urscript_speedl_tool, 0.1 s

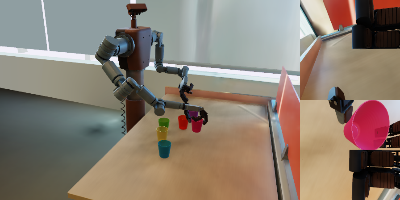R 301 736 1595, -6 99 -13, -92 -1 38, 65, tips -69 -65 113, -90 -145 119, -65 -153 116, -14 -82 62, 6 -92 53. L 360 755 2215, 89 46 -3, -9 11 -99, 146, tips -81 47 121, -118 210 87, -92 222 82, -12 83 61, 8 92 53. Base. Head -31 54. Camera 842, 0 34 94, 100 0 0

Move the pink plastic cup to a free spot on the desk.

speedl(in_tool([0.186, -0.067, 0.032, -0.11, -0.02, 0.52]), a=5) # right
rq_move(192) # right
set_thumb([0.000, 0.000, 0.000]) # right
set_index([0.000, 0.000, 0.000]) # right
set_middle([0.000, 0.000, 0.000]) # right
set_ring([0.000, 0.000, 0.000]) # right
set_little([0.000, 0.000, 0.000]) # right
speedl(in_tool([0.000, 0.000, 0.000, 0.00, 0.00, 0.00]), a=5) # left
rq_move(2) # left
set_thumb([0.000, 0.000, 0.000]) # left
set_index([0.000, 0.000, 0.000]) # left
set_middle([0.000, 0.000, 0.000]) # left
set_ring([0.000, 0.000, 0.000]) # left
set_little([0.000, 0.000, 0.000]) # left
set_base([0.000, 0.000, 0.00])
set_head([0.00, 0.00])
